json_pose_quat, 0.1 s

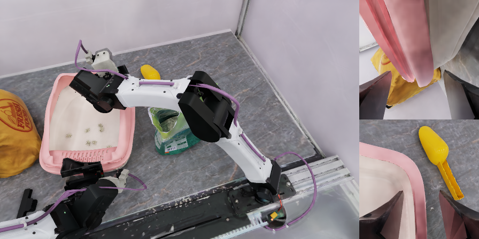R 450 12 132, 86 -32 -40, -20 -93 31, 52. L 216 222 83, 93 9 -36, -37 13 -92, 70. Camera -119 -2 745, 52 -16 -84, -30 -95 0
{"right": {"position": [0.450, 0.012, 0.132], "rotation": [0.188, 0.838, -0.002, 0.512], "gripper": 0.052}, "left": {"position": [0.216, 0.222, 0.083], "rotation": [0.448, -0.563, 0.604, -0.343], "gripper": 0.070}}

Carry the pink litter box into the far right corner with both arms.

{"right": {"position": [0.450, 0.012, 0.135], "rotation": [0.187, 0.837, -0.004, 0.514], "gripper": 0.053}}
